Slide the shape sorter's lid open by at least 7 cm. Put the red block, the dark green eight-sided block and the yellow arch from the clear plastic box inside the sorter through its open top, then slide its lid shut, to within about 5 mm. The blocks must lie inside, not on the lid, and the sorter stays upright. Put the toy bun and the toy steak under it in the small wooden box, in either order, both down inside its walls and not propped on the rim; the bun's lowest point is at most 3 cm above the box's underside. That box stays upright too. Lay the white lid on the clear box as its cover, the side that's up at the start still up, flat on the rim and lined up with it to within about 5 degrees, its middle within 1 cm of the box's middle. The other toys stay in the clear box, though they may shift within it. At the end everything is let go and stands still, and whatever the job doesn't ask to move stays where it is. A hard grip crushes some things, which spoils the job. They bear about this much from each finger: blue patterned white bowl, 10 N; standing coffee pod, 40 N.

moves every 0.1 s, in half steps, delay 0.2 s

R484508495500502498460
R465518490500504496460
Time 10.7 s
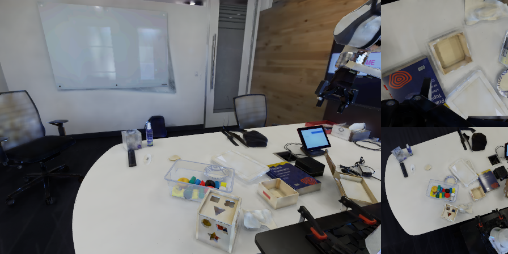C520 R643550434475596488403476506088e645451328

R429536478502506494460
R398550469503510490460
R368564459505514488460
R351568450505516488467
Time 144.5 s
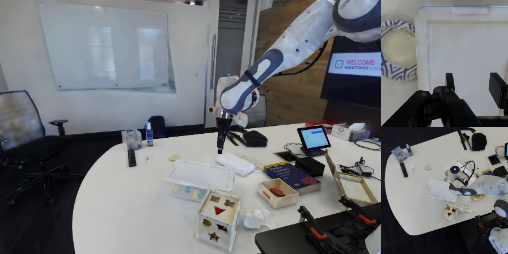C520 R540605450499600501472501404044e609473379

done
